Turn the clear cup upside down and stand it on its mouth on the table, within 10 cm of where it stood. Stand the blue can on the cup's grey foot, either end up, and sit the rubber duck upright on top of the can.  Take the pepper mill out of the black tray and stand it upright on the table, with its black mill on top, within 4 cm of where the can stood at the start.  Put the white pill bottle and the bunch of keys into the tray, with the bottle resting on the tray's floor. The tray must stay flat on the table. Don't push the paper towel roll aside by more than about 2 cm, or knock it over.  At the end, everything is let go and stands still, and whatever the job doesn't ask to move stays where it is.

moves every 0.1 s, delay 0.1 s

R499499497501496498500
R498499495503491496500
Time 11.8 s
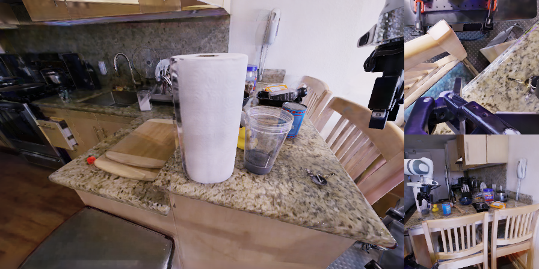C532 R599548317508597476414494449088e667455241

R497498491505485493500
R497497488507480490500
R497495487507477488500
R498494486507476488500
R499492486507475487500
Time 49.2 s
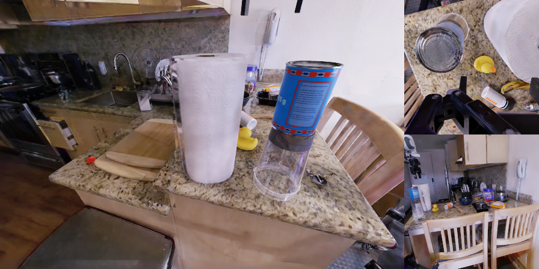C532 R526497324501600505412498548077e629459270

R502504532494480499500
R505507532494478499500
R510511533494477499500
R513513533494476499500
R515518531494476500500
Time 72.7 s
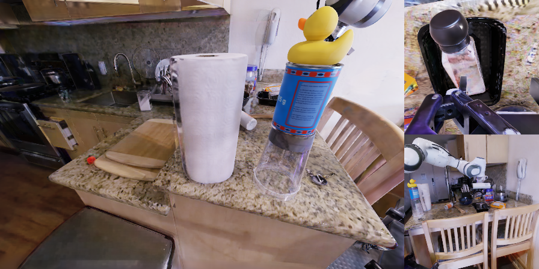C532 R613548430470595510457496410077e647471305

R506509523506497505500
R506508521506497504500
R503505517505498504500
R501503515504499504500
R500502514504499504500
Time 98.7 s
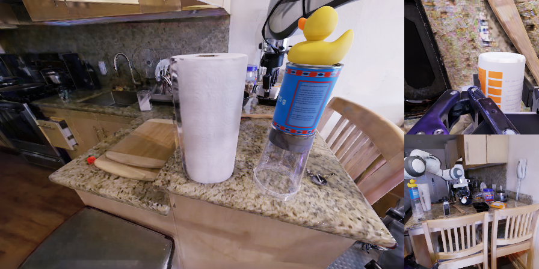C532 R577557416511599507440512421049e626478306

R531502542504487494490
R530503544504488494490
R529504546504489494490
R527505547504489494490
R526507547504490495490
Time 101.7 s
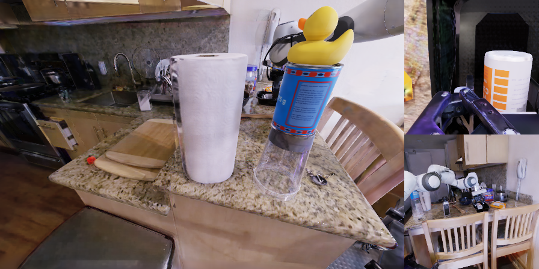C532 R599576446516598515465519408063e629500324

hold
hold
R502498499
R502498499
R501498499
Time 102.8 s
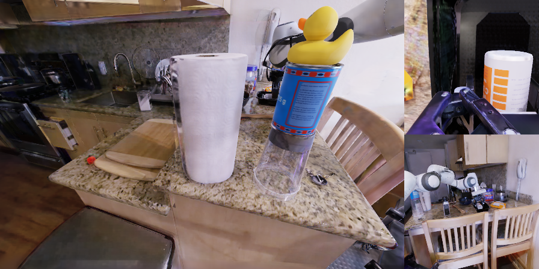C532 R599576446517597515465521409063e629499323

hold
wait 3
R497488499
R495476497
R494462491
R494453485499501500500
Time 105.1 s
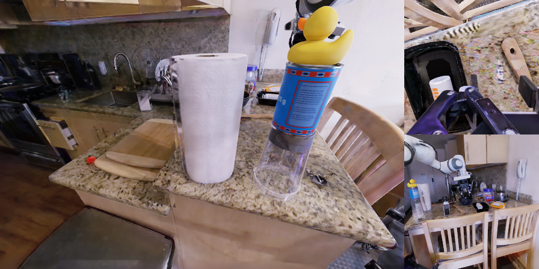C532 R600540406516599506442514419054e637465292

R507483447494515501500
R505485446494516502500
R503485446493517503500
R502487445493518503500
R501487445493519504500
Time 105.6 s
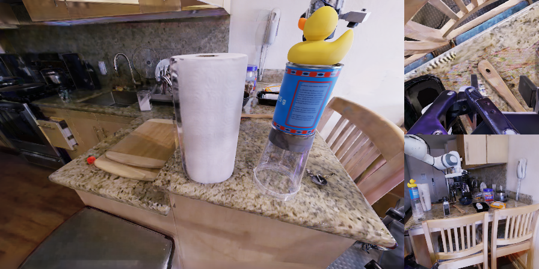C532 R602535389515599498427510432054e643459281

R500489445493520504500
R499491445492521504500
R497494445492522504500
R496496446492522504500
R494498448492521503500
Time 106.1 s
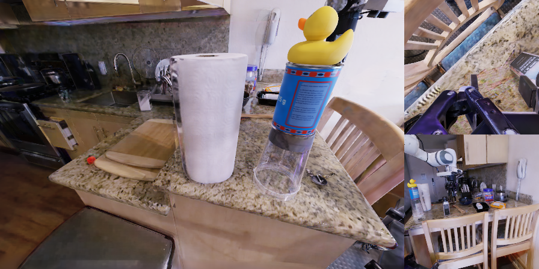C532 R603532371509599488412502453054e649455271

R492500448492521503500
R490502450493520503500
R488503451493520503500
R486506452493520503500
R484507454494520504500
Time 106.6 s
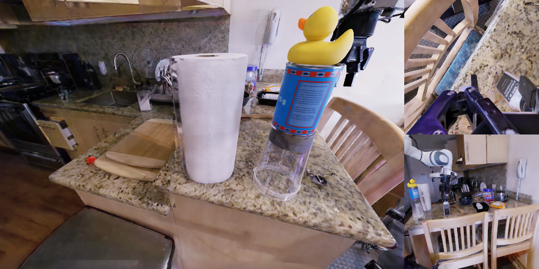C532 R600535354501598478403496478054e654454263

R482510457494519504500
R480512460496519504500
R478515462496519504500
R476517463496518504500
R474519465496518504500
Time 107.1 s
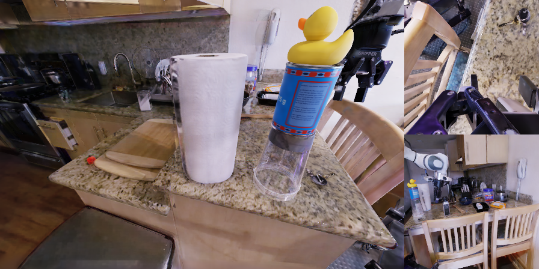C532 R595541338492596471400493502054e658453255

R473521466497517503500
R472522467497517503500
R471522467497517503500
R471522468497517503500
R472521470497517503500
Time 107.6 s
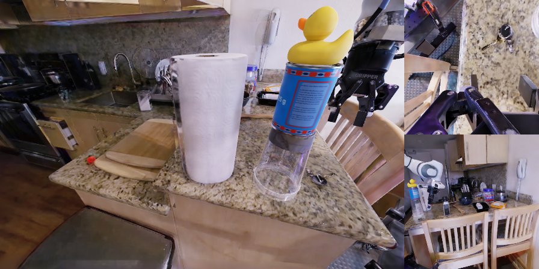C532 R587550327485594469403491522054e661454250

R479513478498513503500
R481510482498511503500
R482507485498510503500
R481506486498509503500
R482505487499508503500
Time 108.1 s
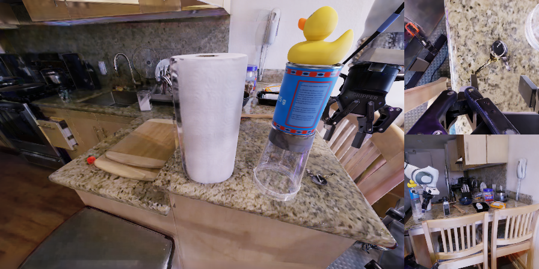C532 R581559317477592468408491539054e662454247

R485502491499506502500
R486500493500505502500
R486498495500504502500
R486498495500504502500
R486498495499504502500
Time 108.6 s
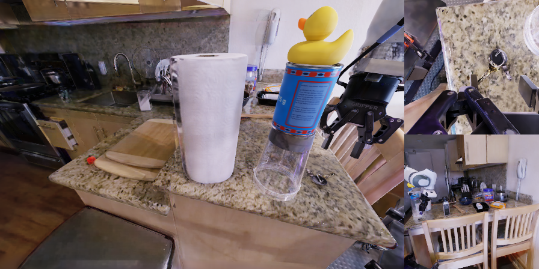C532 R579562313475592469411491545054e662454246

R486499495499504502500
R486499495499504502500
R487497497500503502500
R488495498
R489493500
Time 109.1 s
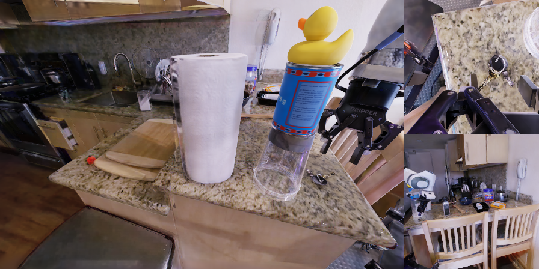C532 R577564311473591469413491548054e662454245

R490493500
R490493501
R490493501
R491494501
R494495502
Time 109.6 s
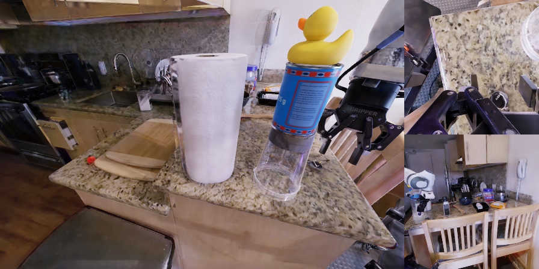C532 R576564310472591469413490549054e663454245

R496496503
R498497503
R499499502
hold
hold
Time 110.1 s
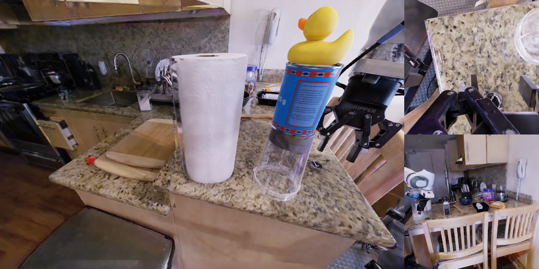C532 R574562311471591470414488549054e663454244

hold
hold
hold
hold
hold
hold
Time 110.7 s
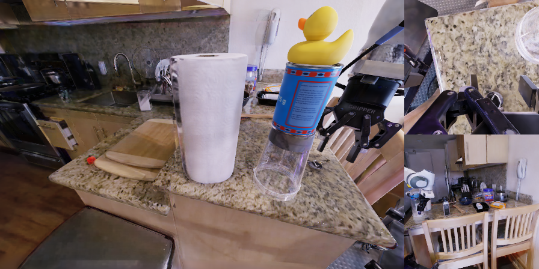C532 R574563311471591470414489550054e662454245

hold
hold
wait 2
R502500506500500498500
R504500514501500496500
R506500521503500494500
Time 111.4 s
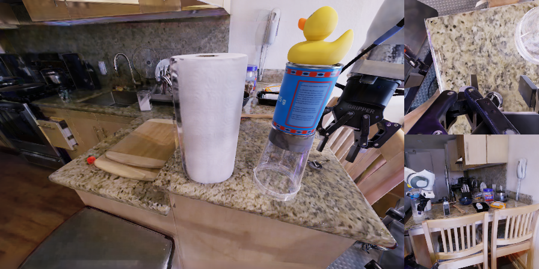C532 R574562312471591470414489550054e662454245

R508501524503500492500
R508502523503500491500
R507502519503500492500
R505502514502500493500
R505501512502500494500
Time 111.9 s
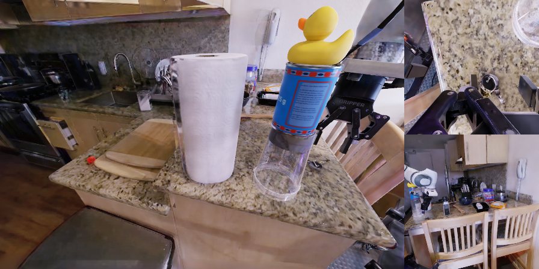C532 R576562318476593472414493550054e659454248

R506500511502500494500
R507500512503500494500
R507500512503500493500
R507500511503500493500
R505501508502500495500
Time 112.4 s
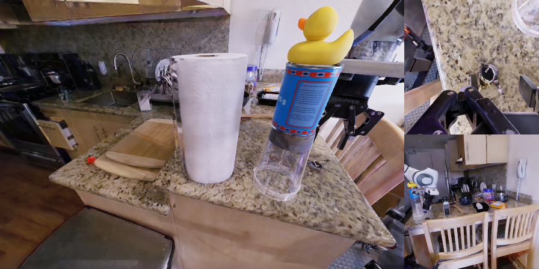C532 R577562322481595474414496550054e657453250

R504501506502500496500
R504501504501500497500
R504501503502500497500
R504500503502499497500
R504500503502499497500
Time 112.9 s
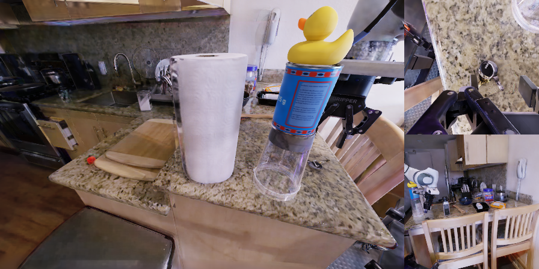C532 R577562323482595474414498550054e656453251

R503500502
hold
hold
hold
hold
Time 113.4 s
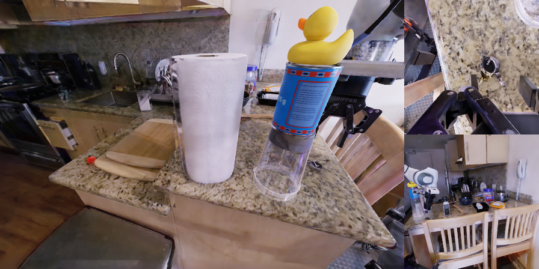C532 R578562324485596476413499550054e656453251

hold
R498505497
R497511496500499500500
R496519493500498500500
R495526492500497501500
R494530492
R493531493501498502500
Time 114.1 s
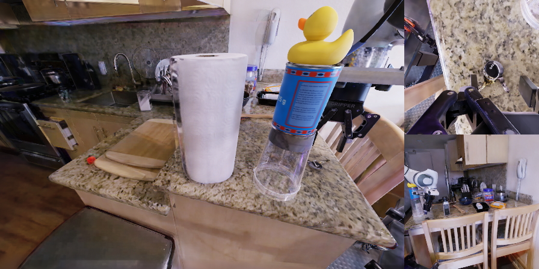C532 R578566322487596474412502548054e654453253

R493528494502498503500
R493525495502499503500
R493521496502499504500
R494518496502500504500
R494515497502500505500
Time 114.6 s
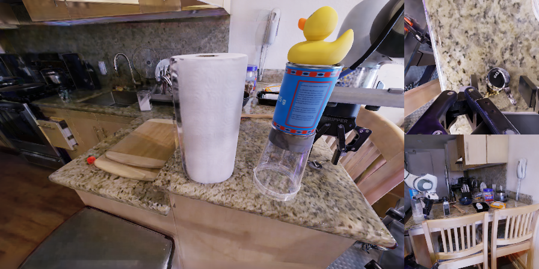C532 R577574320489596473412503547054e652453256

R495512497502500505500
R495509498502500505500
R496507498502500504500
R496505499501500504500
R496505499501500504500
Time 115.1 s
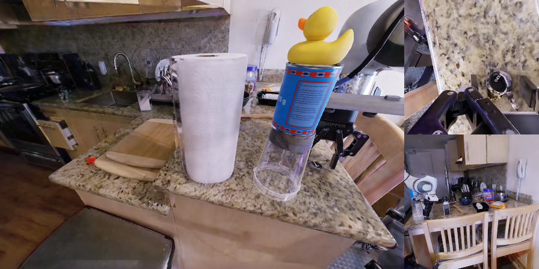C532 R576577319489596474412503547054e651454257

R496505499501500504463
R496504499502500504463
R497504499502499504465
R499503499501499503475
R500501499501500502484
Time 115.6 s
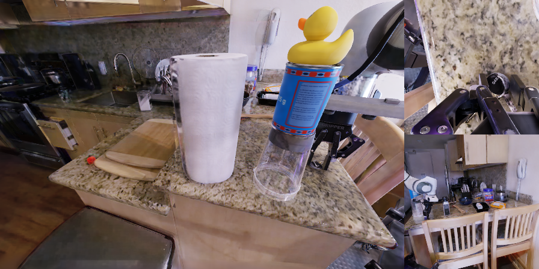C532 R575578319486596474412500547031e651454257

R501500500500500501488
R502500499500500500488
R502500499500500500488
R502500499
R502500499
R502500499
R502500499
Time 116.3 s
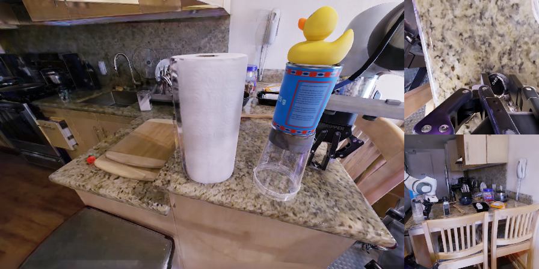C532 R575578319485596475412499547029e651454257

R502495500
R502491500
R504480501
R506469503
R508461503
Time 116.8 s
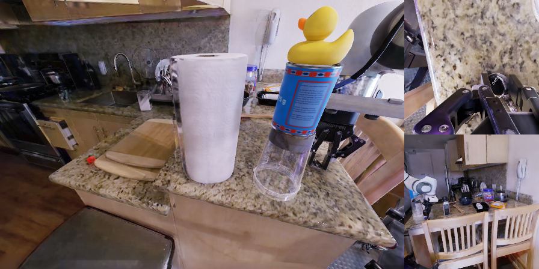C532 R575577319485596475412498547029e652453256

R509457504
R508465504
R507476504
R506486504500499497490
R505491504499500496490
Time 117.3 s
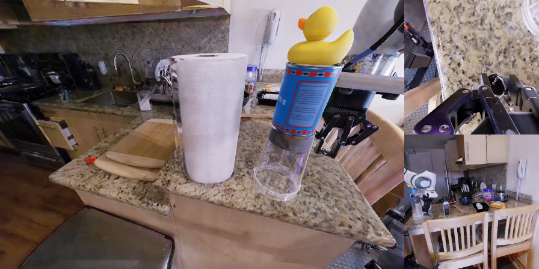C532 R577567319482595476412496547029e657453251

R505493504499500496490
R503493504499500497490
R501494503
R499497502
hold
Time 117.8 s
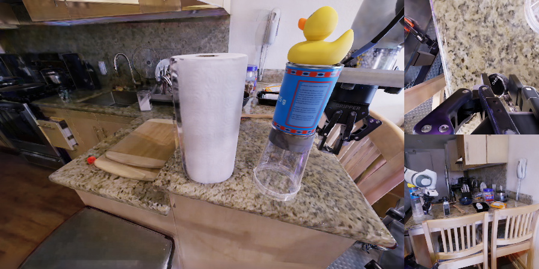C532 R578565320485596475412498547029e657453250

R498502500
R499503499
R499503500
R499502500
hold
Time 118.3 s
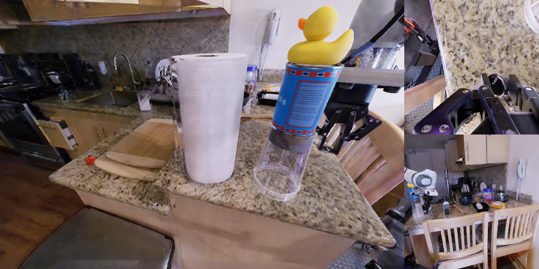C532 R578565320486596474412499547029e657453250

hold
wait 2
R506497507501495500490
R513495513501490499490
R523491521502483498490
R530488527501477498490
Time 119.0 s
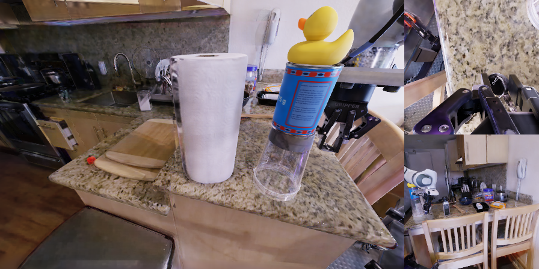C532 R580565322488596475410500543029e656453251

R534486531501474498490
R535486533500472498490
R535486533500471498490
R534487532500471498490
R532487532500471498490
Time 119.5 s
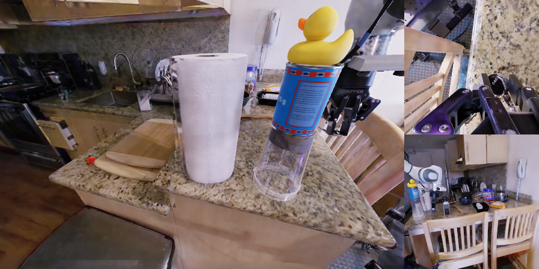C532 R593560333499597477401503513029e655453254

R531488533500471498490
R529489534500471498490
R528489535500471498490
R527490537500471498490
R525491538500472497490
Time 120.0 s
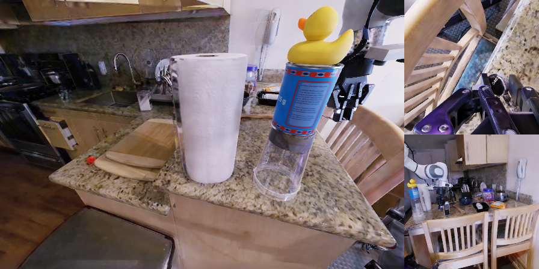C532 R604555346510598481402507480029e654453259

R523492539500472497490
R522493540500472497490
R520494541500473498490
R519495542500473498490
R516496544500473498490
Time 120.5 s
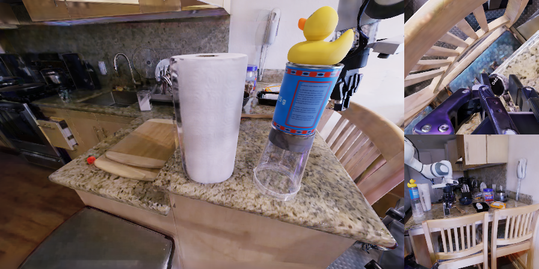C532 R614552361520597488414512450029e652454265

R514497546500473498490
R510499549501474498490
R508501552502474499490
R505503554502475499490
R504504555502475499490
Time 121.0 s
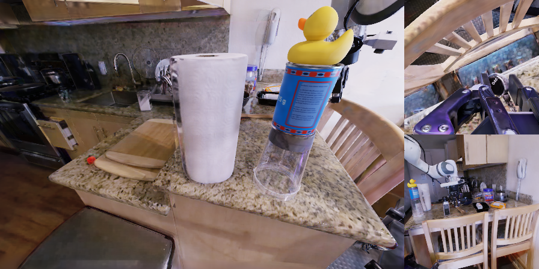C532 R620551376526596495433515428029e649455272

R502505556502475499490
R500505557502476499490
R499505558502476499490
R498506558502476499490
R497506558503477499490
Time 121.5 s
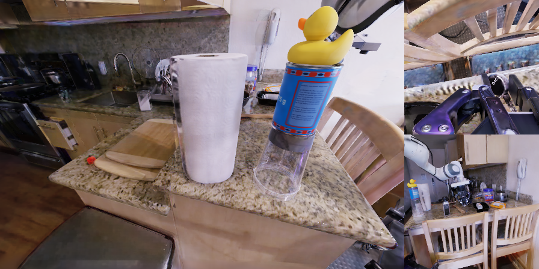C532 R622552393529596504455517413029e645459282

R497507558503477499490
R496507558503478499490
R495507558503478498490
R494507559503478498490
R493508559503478498490
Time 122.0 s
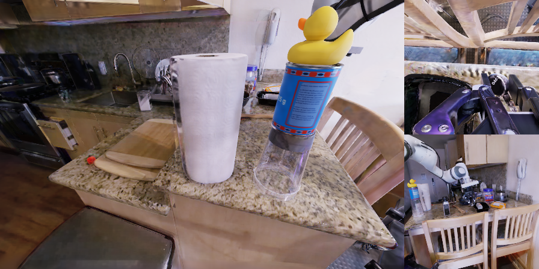C532 R623555411528595512477519405029e642464292

R492508560503478498490
R491508560503479499490
R490509560503479499490
R488509560503479499490
R486511557503480499490
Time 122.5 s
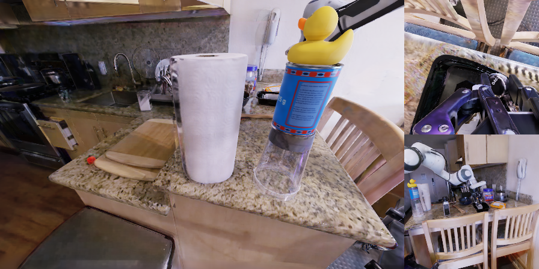C532 R623558429527594520499521402029e639471303

R485512554503481500490
R486517545503484500490
R486520537503487500490
R487515527502491501490
R488515519502493501490
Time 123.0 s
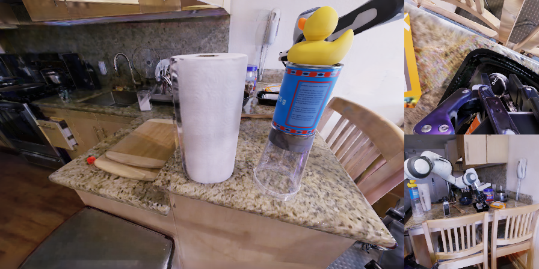C532 R622565443526593525515522404029e638480313

R488514514502494502490
R489513511503495502490
R489509509502495502490
R490508507502495502490
R490507506502495502490
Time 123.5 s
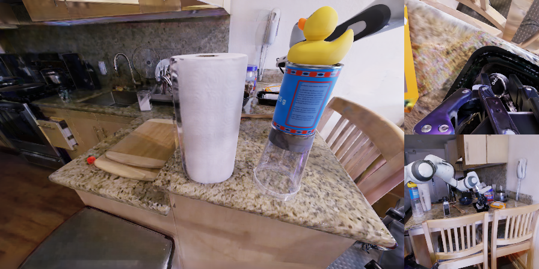C532 R622571445526593525517521404029e637484316

R490507506503495502490
R490507506503496501490
R490508505502496501490
R491508504502496501490
R491505504502496501490
